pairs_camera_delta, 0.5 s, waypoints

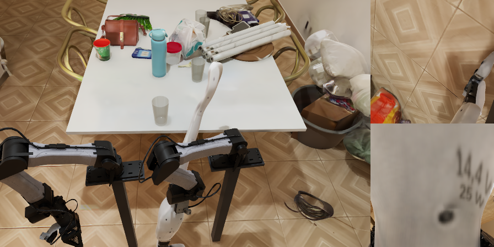R -45 306 1354, -41 11 91, -91 -1 -41, 61. L -419 454 1148, 40 86 32, -38 -17 91, 94. Camera 907, 3 -70 -72

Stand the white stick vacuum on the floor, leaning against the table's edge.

R: position x=+2 y=+0 z=+20 rotation rx=-1.0 ry=-0.7 rz=-0.7 grip=-41 | L: position x=+0 y=+0 z=+0 rotation rx=+0.1 ry=+0.0 rz=-0.1
